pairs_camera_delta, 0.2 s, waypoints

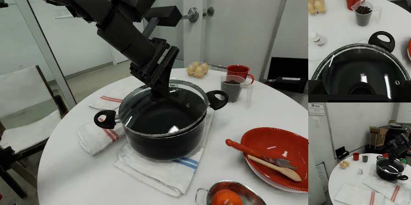R 12 -34 401, 62 38 68, 55 41 -73, 42. Camera 356, -11 -83 -54

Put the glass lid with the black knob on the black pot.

position x=+1 y=+14 z=+8 rotation rx=-0.7 ry=-0.5 rz=+0.9 grip=-42
